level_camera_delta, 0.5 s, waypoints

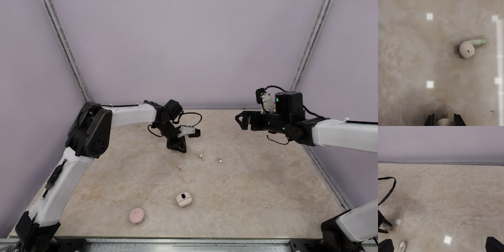R 223 438 574, -42 44 80, 91 25 34, 89. L -28 615 581, 48 88 1, 3 -1 -100, 17. Camera 642, -1 64 77, 100 1 0

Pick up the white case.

R500500500 L502506507502500497497
